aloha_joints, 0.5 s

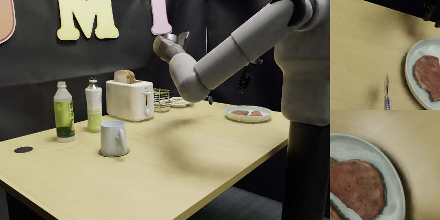R joints 54 71 -59 -85 26 45 73, 410 -347 105, 3 42 -91, 76 -60 -26, 23. L joints -48 20 44 -81 -27 48 -53, 483 -80 183, 6 -85 -53, -95 -21 23, 10. Camera -284 1019 377, 64 -73 -24, -76 -65 -1
[-0.838, 0.345, 0.773, -1.416, -0.465, 0.833, -0.926, 0.14, 0.935, 1.248, -1.030, -1.480, 0.451, 0.791, 1.269, 0.33]

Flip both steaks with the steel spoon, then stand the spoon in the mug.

[-0.838, 0.345, 0.773, -1.416, -0.465, 0.833, -0.926, 0.00, 0.857, 1.146, -1.058, -1.365, 0.455, 0.715, 1.176, 0.25]
